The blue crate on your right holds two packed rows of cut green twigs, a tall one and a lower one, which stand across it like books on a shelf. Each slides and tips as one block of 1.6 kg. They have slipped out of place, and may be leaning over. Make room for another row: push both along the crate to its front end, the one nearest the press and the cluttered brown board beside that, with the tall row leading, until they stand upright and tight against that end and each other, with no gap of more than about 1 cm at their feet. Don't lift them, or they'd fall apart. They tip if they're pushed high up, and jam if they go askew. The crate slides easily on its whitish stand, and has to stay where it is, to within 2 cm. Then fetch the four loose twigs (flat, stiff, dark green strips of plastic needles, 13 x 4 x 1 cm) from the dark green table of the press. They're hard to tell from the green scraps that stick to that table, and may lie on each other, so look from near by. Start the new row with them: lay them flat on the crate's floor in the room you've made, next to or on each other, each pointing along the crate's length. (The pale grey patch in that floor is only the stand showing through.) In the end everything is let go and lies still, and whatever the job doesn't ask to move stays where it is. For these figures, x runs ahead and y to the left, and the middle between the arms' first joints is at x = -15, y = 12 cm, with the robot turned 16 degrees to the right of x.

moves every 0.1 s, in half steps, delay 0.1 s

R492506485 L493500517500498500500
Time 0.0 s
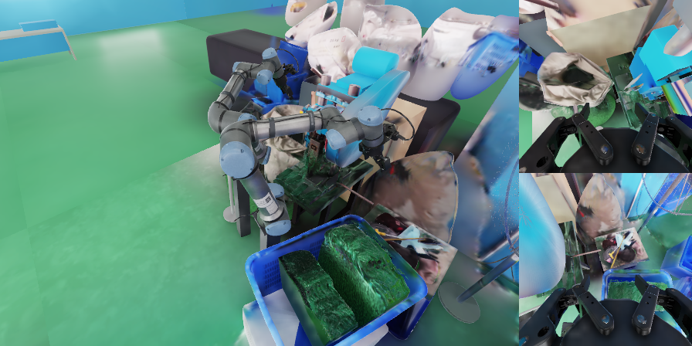C541 R623676460540589522544502410088 L544673627543588522541502409087

R483512471499500504500 L489498534500494500500
R464526434498500508500 L471496577500488500500
R450534410495500509500 L457492606500482500500
R437544388495500509500 L438492630500478500500
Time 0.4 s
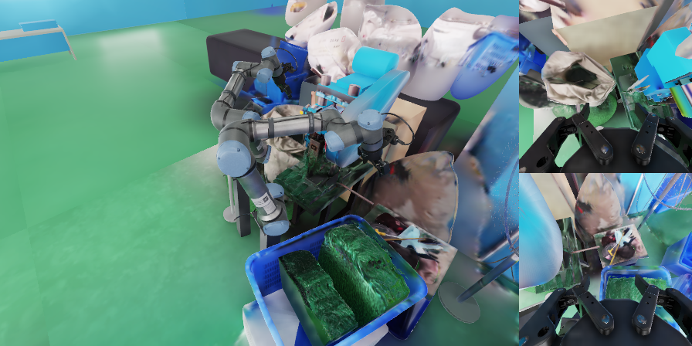C541 R619679453538590521544503410088 L541673635542588524545502411087

R434546385495500511500 L430492628500476500500
R432548382496500514500 L418492625500476500500
R432548382496502514500 L410492619500474500500
R430550386497502512500 L399494612502474501500
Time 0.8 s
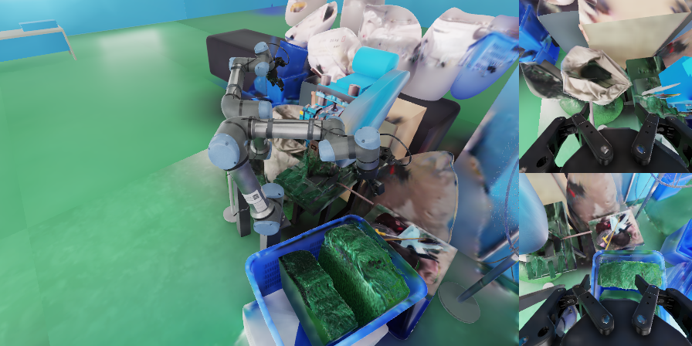C541 R607687432532593518544503410088 L528672658538588529558502419087

R425552386495500511500 L391496603502472501500
R422554392494500513500 L382496592502468501500
R417554395494500513500 L376496584500464500500
R411556401496502514500 L370498575500464500500
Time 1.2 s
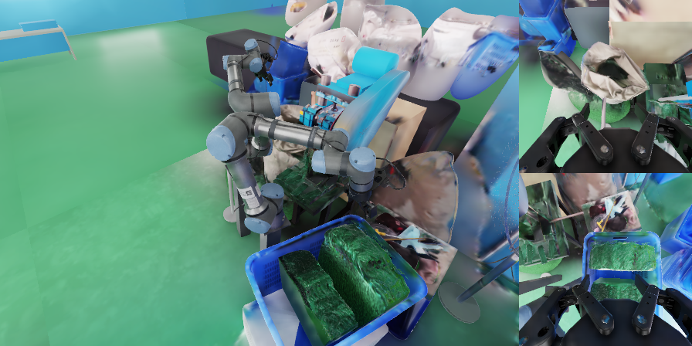C541 R594696411525596515543503410088 L508671676532588536572503431087

R408558405497500512500 L366498567500464500500
R404560410496500514500 L359500555500466500500
R401560413494500513500 L356500548500466500500
R395560420494500513500 L353502537500466500500
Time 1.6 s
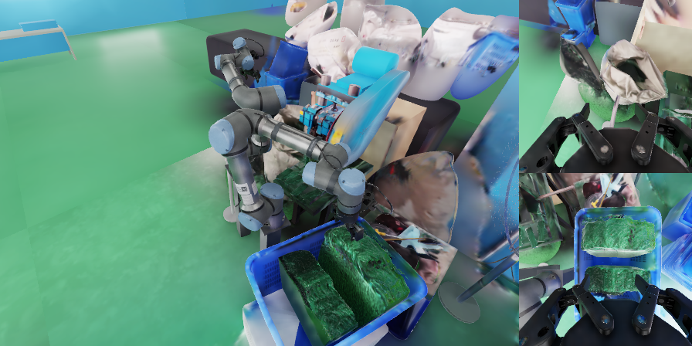C541 R577707394517598513542504409088 L483671687523588542586502449087

R392562423495500511500 L354500533500468500500
R391562429495500511500 L352500526500468500500
R388564432494502513500 L350500526500470500500
R386564440496500514500 L351502522502468501500
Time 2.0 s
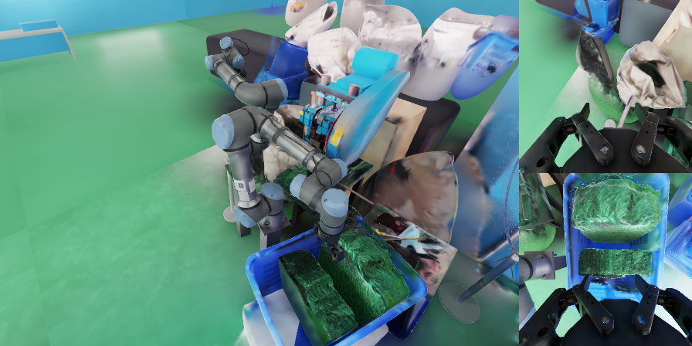C541 R558718381510599509542504409088 L457672693514588546594502467087

R382566445496500514500 L351502522500468500500
R389562451497500512500 L351502522500468500500
R396558455495502511500 L351502524500470500500
R414546464498500508500 L359502522502472501500
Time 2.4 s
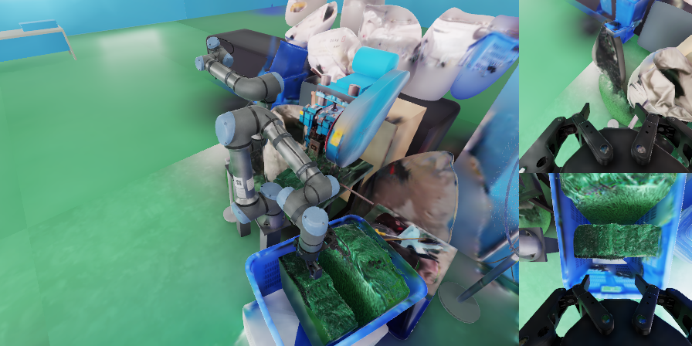C541 R537729371502600507541505409088 L430672697505588548599502486087

R429538470498500506500 L368502520500472500500
R453524481 L392502516500476500500
R470518488499500504500 L411502513499480502500
R486508496 L444500508499488502500
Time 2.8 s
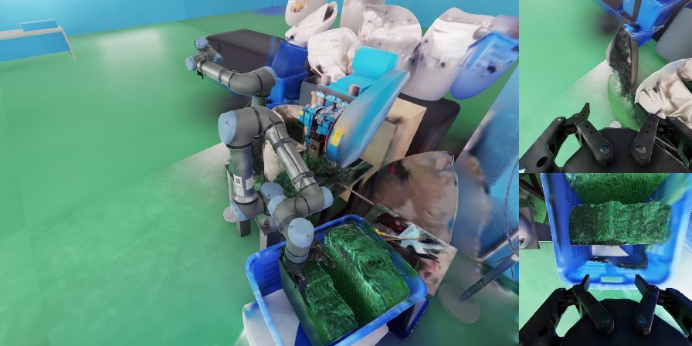C541 R526735366499600505541505409088 L408673700497588548600502503087

R494506498 L461500506500492500500
L482498504
L491500502
hold
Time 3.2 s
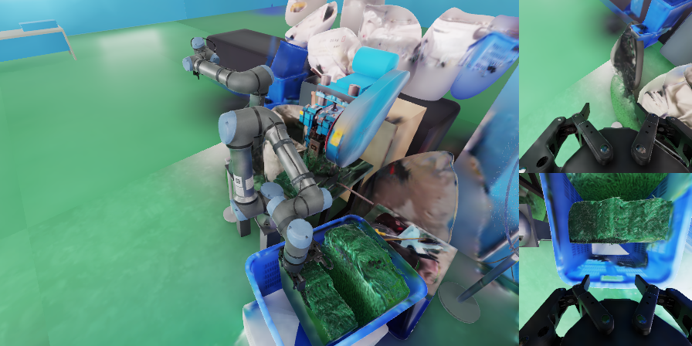C541 R525736365498600505541506409088 L402673701495588548600502507087

hold
hold
R499518502502494499500
R499536502505488497500
R500582508510472492500
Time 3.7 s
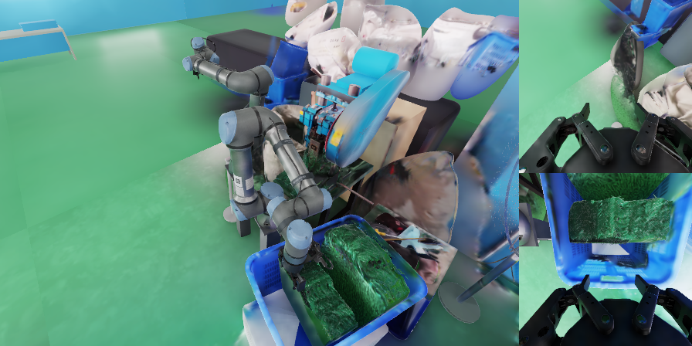C541 R524738365498600506543506410088 L401673701495588548600502507087

R501614511516460488500
R500644515520450487500
R501646513523448485500
R502650515522462489500
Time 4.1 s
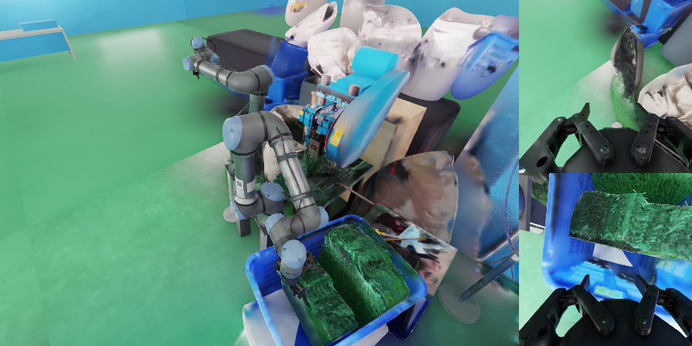C541 R524758367502599516564511424088 L401673701495588548600502507087

R504650516519476491500
R504650516518490496500
R504652516518494496500
R507648514515496498500
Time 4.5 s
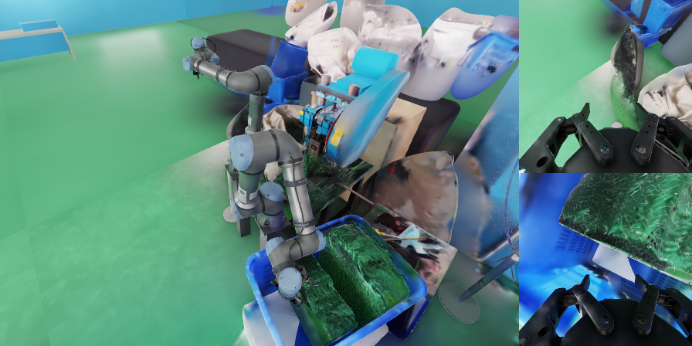C541 R525786370504596528576516436088 L401673701495588548600502507087

R507646512516496496500
R506620508511498499500
R505598504508500500500
R506580502506502502500
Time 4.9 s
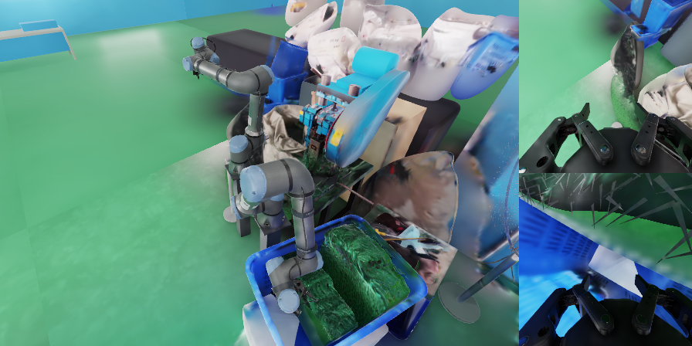C541 R526810372505593536577520439088 L401673701495588548600502507087

R506580500506500500500
R511572505507502498500
R500500500500500500500
R500500500500500500500
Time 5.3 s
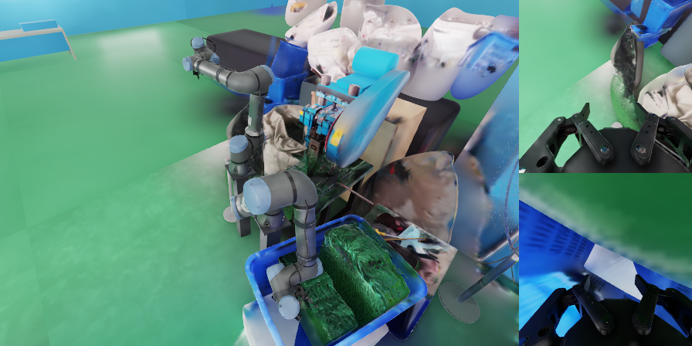C541 R527817370506593537577520439088 L401673701495588548600502507087

R499484498
R497474495
R495482496
R500490494
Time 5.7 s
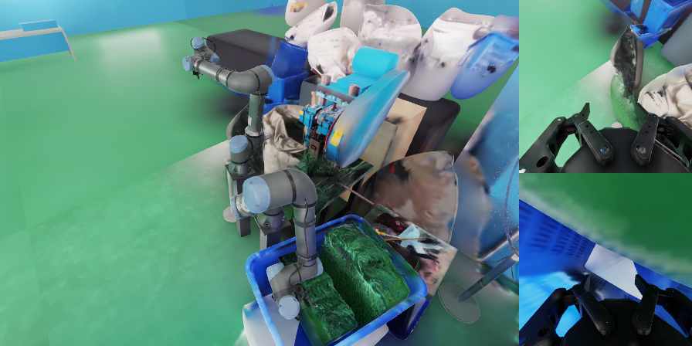C541 R527815370506592538577520439088 L401673701495588548600502507087

R501496496
hold
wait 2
R502496494500482492500
R500496492500464484500
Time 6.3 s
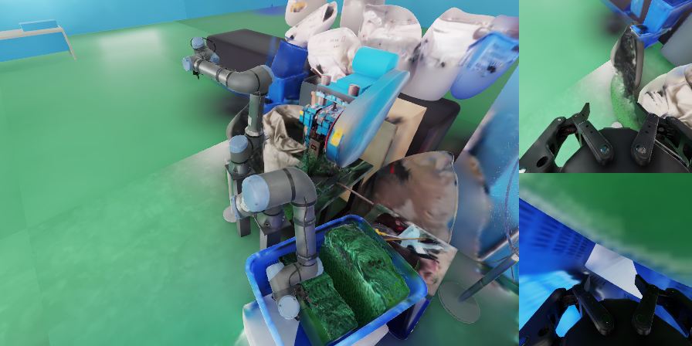C541 R527814370506593538577520440088 L401673701495588548600502507087

R501498490500448475500
R500502492501446473500
R500508500503464482500
R500514506505484491500
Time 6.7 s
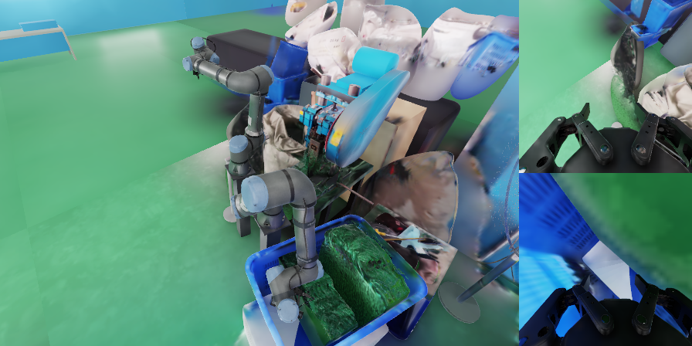C541 R527814368507591540595506468088 L401673701495588548600502507087

R501518511504498499500
R504520509505498497500
R504518509
R506520508504498499500
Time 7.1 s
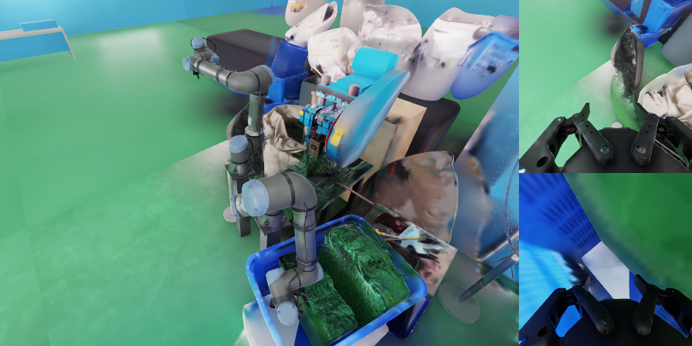C541 R527817369508590542595506469088 L401673701495588548600502507087

R504520507
R506522508
R506520508
R506520510
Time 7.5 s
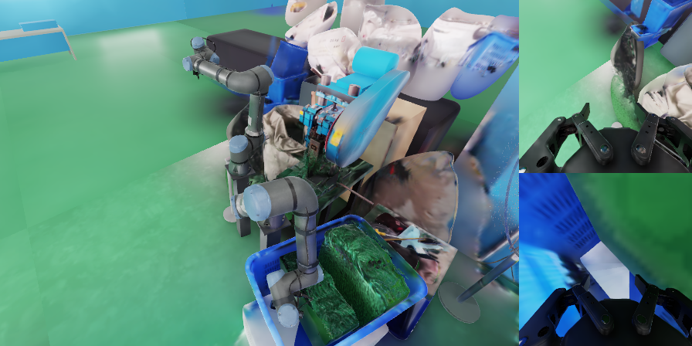C541 R528820370508590543595506470088 L401673701495588548600502507087

R504520509
R504522509
R506522508502500499500
R506522508
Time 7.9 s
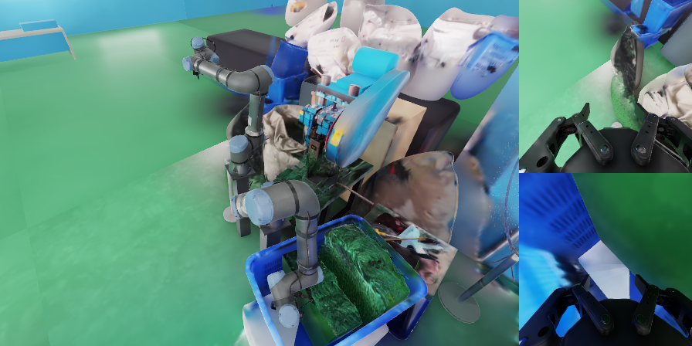C541 R529823371508590543595506470088 L401673701495588548600502507087

R506520508
R508518508502500501500
R511512511504504499500
R515510514506506500500
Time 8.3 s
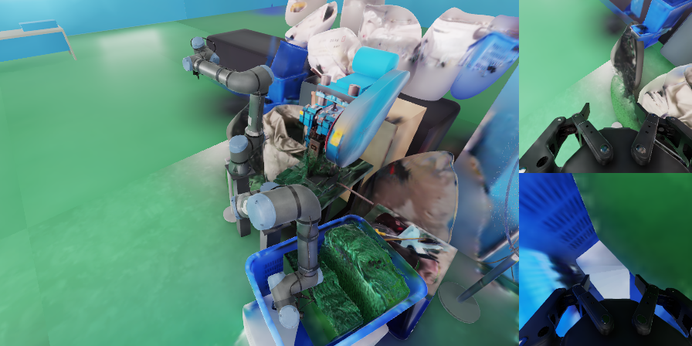C541 R530826372508589544595506470088 L401673701495588548600502507087

R517506515505508497500
R517504513504506499500
R517502513505506497500
R517502515507506498500
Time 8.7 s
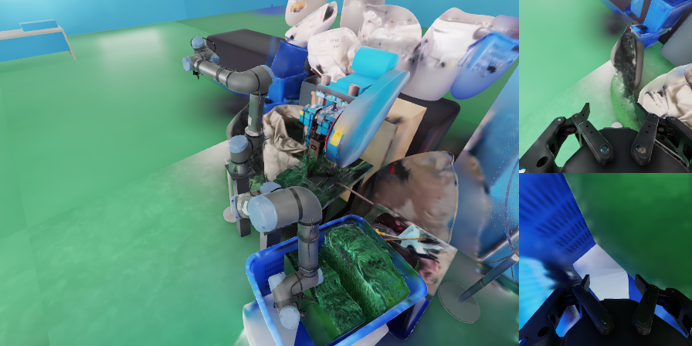C541 R533827374511588547594507466088 L401673701495588548600502507087

R517504515505508497500
R519502515505508497500
R519502515503508497500
R519502515505506497500
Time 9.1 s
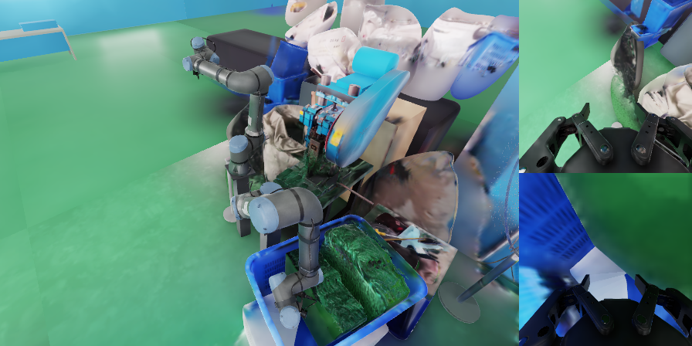C541 R536827376514586548592506462088 L401673701495588548600502507087

R519502515505506497500
R519502513505506497500
R516500511503506497500
R512502509
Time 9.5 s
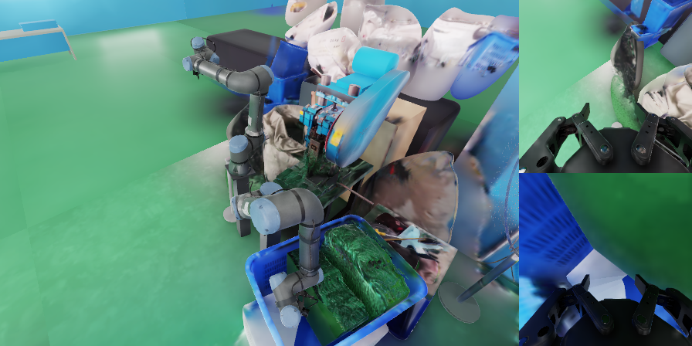C541 R539828378518585550591505458088 L401673701495588548600502507087

R506502508
R505502505
R501500504
hold
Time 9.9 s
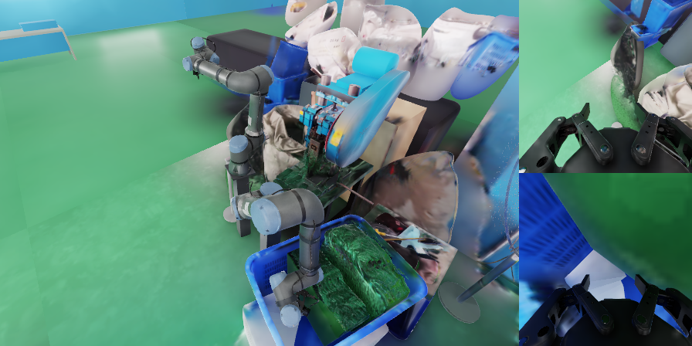C541 R540828379519585550590505458088 L401673701495588548600502507087

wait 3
R507502504502502499500
R511502505504504499500
R522502510504506499500
R526502511506506500500
R531504515504506499500
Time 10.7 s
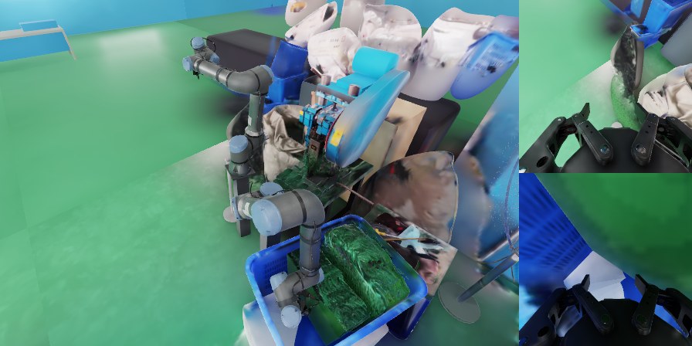C541 R543828380520584551589506455088 L401673701495588548600502507087

R531504515
R533502515
R531500517
R531500517
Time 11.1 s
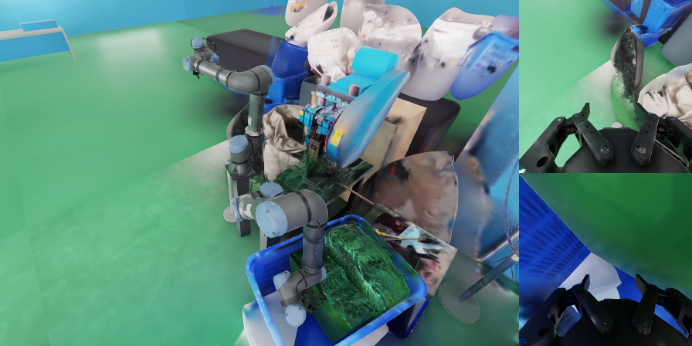C541 R548828382521583551588506454088 L401673701495588548600502507087

R530502519
R533502517
R530502519
R531500517
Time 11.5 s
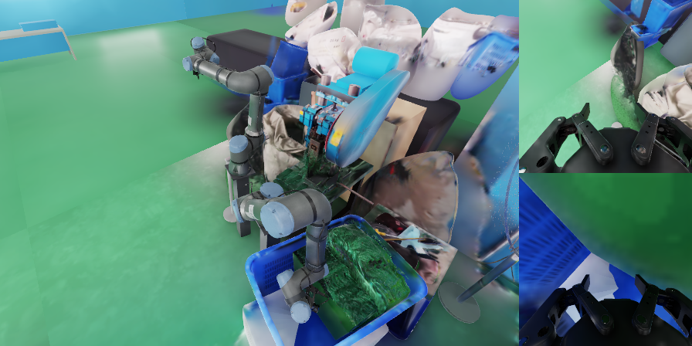C541 R553828384521583551588506454088 L401673701495588548600502507087

R529500516
R524500513
R516502509
R509502506
